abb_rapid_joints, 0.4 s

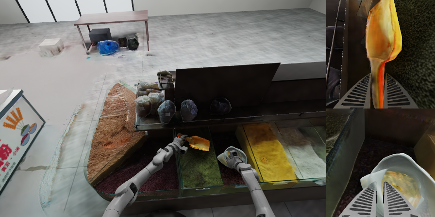R joints -59 -64 8 -91 46 -45 11, 575 -571 105, 67 -7 -74, 10 -98 18, 16. L joints 2 3 62 -63 44 11 -25, 729 -233 206, 68 -58 -45, -39 23 -89, 31. Camera -58 -26 1379, 70 -3 -71, -7 -100 -3
T_ROB_R: MoveAbsJ [-59.2,-64.3,8.0,-90.7,46.4,-44.7,10.7], vmax, fine, tool0;
T_ROB_R: g_MoveTo 16.0;
T_ROB_L: MoveAbsJ [2.0,2.5,61.8,-62.9,43.7,11.2,-24.7], vmax, fine, tool0;
T_ROB_L: g_MoveTo 31.1;

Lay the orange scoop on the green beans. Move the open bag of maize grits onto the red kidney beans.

T_ROB_R: g_MoveTo 39.4;
T_ROB_L: MoveAbsJ [2.1,2.6,61.9,-62.8,43.1,11.0,-24.2], vmax, fine, tool0;
T_ROB_L: g_MoveTo 46.2;
